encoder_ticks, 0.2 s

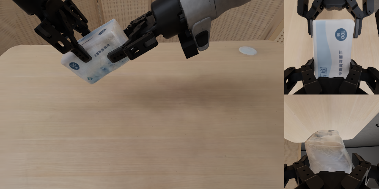R joints 10 0 9 -144 84 122 1, 408 67 222, -4 88 -48, -100 -1 5, 85. L joints -4 -16 -1 -151 -42 131 67, 410 130 221, 3 -50 -86, -100 -5 -1, 62. Camera 96 -12 398, 68 5 -73, 4 -100 -3
2166,2047,2148,414,3009,3439,2060,85,2008,1871,2038,332,1572,3543,2812,62

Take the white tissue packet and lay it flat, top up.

2147,2017,2126,402,2970,3424,2038,85,2011,1877,2044,336,1570,3537,2811,23
